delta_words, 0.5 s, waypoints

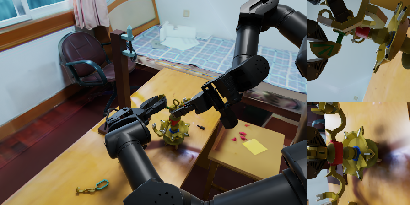R 90 574 685, -55 71 45, -64 0 -77, 24. L 27 545 725, 63 0 78, -73 35 59, 35. Camera 760, 0 61 79, 100 0 0

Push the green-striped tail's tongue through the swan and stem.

R right 0 close 11 L right 15 near 11 tipaway 0 close 35
